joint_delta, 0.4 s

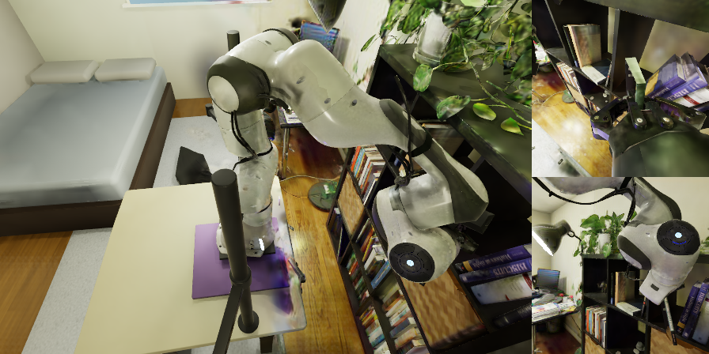R joints -20 -11 -22 -141 75 126 47, 494 -217 572, 76 42 -49, 55 -82 16, 14. Camera -35 -528 1156, 8 69 -72, 99 -12 0

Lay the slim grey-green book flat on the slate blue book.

R491449467396502435222486
